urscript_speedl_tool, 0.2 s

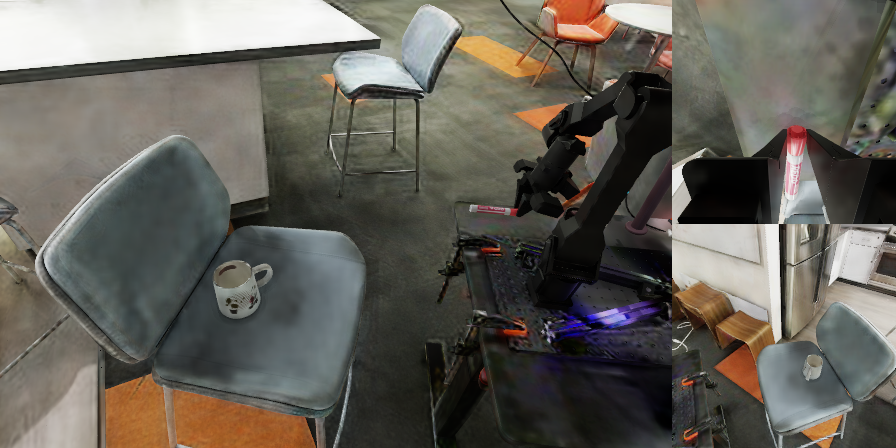R 479 579 719, -21 98 0, -10 -2 -99, 14. Camera 762, 4 67 74, 100 -5 0

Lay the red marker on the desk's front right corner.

speedl(in_tool([0.008, -0.001, 0.045, 0.01, 0.01, -0.01]), a=5)
rq_move(255)
